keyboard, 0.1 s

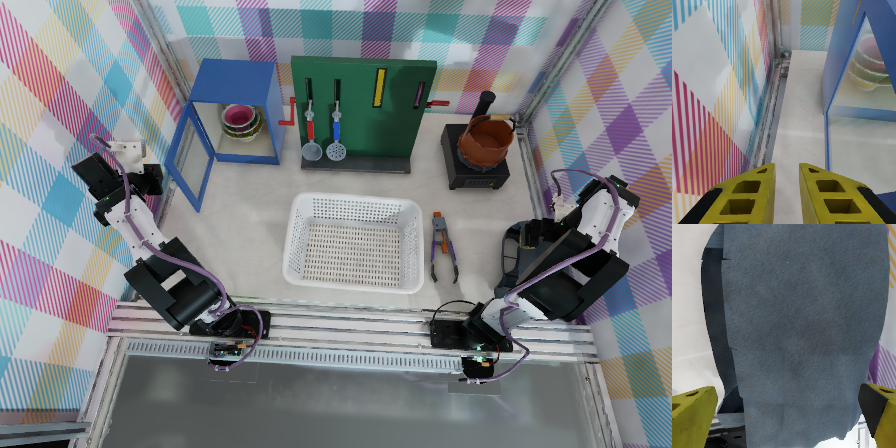R 532 823 356, 4 100 0, 97 -4 -24, 92. L -457 723 528, -7 52 85, 100 3 7, 14. Camera 944, 0 89 46, 100 0 0

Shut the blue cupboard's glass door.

R> d1 f4 w2 L> x1
